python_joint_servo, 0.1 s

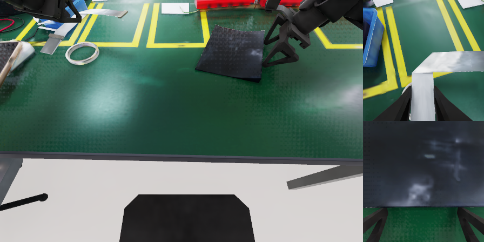R joints -68 45 66 -74 -77 48 69, 621 -218 19, 12 42 -90, 96 -28 0, 100. L joints 80 -60 -80 99 85 22 -53, 653 306 97, 61 -18 -77, -28 -96 0, 31. Torso joints 140. Base. Camera 220 27 321, 50 0 -87, 0 -100 0
right.servo_j([-1.190, 0.787, 1.154, -1.298, -1.348, 0.837, 1.208])
right.gripper.move(0.100)
left.servo_j([1.394, -1.050, -1.389, 1.727, 1.476, 0.379, -0.920])
left.gripper.move(0.031)
torso.move(0.140)
base.move(0.000, 0.000, 0.000)

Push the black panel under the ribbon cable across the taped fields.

right.servo_j([-1.214, 0.781, 1.196, -1.301, -1.348, 0.819, 1.184])
left.gripper.move(0.027)
base.move(0.000, 0.000, 0.001)
